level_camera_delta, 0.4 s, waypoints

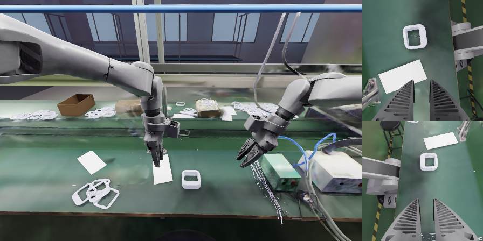R 260 467 454, -41 91 -1, -1 0 100, 33. L -96 483 470, 2 100 -1, -15 0 -99, 38. Base. Camera 627, 0 50 86, 100 0 0

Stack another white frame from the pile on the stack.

R500500500500500500501 L362535465501517497501 B500500500
